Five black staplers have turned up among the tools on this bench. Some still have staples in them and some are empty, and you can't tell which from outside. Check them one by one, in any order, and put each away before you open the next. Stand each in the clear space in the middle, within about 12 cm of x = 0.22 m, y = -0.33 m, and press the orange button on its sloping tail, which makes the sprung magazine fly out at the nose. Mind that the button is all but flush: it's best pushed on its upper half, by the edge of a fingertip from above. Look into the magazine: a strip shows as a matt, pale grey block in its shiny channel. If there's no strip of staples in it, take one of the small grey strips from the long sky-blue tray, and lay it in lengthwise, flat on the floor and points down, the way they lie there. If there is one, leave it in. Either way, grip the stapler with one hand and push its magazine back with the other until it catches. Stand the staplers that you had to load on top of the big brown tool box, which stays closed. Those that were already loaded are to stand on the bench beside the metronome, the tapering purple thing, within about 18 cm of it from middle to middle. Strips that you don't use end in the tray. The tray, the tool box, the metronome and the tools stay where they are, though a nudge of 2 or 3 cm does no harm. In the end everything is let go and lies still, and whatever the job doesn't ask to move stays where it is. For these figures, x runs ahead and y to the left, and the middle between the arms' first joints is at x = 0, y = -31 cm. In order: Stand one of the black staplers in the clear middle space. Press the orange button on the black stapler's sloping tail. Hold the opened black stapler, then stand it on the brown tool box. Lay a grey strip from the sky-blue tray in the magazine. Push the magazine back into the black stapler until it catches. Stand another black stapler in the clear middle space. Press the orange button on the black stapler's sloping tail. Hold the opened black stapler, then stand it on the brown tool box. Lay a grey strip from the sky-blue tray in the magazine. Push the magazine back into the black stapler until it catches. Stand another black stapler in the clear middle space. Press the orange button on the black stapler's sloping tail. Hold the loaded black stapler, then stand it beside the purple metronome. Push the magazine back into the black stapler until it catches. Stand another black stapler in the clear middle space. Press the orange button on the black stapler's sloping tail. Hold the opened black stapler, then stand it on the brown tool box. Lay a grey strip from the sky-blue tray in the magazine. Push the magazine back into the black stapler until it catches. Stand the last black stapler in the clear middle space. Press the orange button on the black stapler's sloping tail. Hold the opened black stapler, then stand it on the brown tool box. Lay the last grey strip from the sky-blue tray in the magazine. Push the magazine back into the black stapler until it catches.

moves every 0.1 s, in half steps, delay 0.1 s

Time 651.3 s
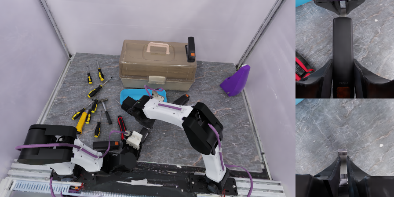C556 R508702348529586542587495450017 L494701325547532582587501450029

hold
R502480504
R503460508
R507442514
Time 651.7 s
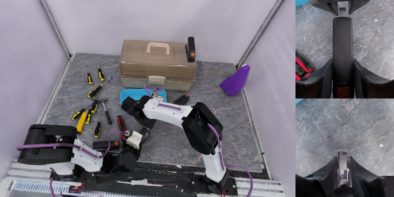C556 R508702348530586542587494450022 L494701325547532582587501450029

R507426520
R511438517
R513454511
R510466503
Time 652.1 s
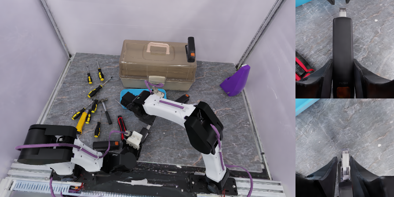C556 R508697350530585542586495450022 L494701325547532582587501450029

R506470500
R502468502
R500470504
R500470504
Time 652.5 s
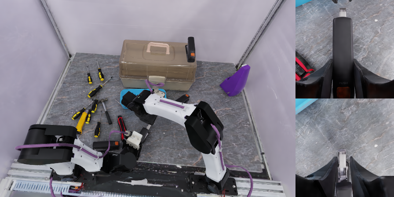C556 R509696350531585541586492450022 L494701325547532582587501450029

R498474504
R500482504
R500494502
hold
